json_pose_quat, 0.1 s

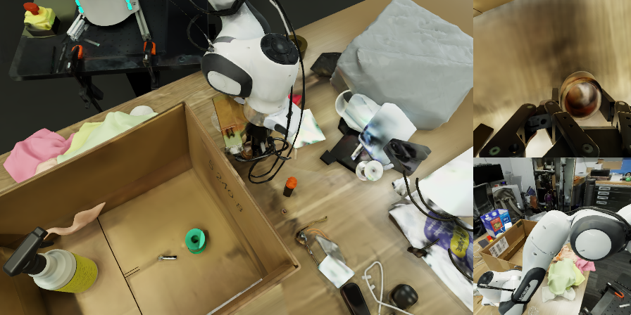R 492 417 27, 3 -10 -99, -99 -17 -1, 46. Camera 876 348 739, -45 3 -89, 7 100 0
{"arm": {"position": [0.492, 0.417, 0.027], "rotation": [0.028, 0.764, -0.643, 0.044], "gripper": 0.046}}

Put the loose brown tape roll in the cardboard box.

{"arm": {"position": [0.490, 0.424, 0.114], "rotation": [0.030, 0.761, -0.646, 0.040], "gripper": 0.006}}
